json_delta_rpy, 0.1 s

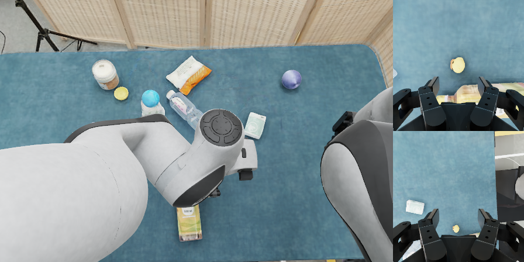R 332 -251 317, -1 0 -100, -100 3 1, 60. L 344 -30 94, 0 0 -100, -99 -13 0, 60. Camera 166 -6 836, 38 3 -93, 8 -100 0

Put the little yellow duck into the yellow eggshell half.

{"right": {"grip": 0.71}, "left": {"position": {"x": 0.3, "y": -2.0, "z": -2.6}}}
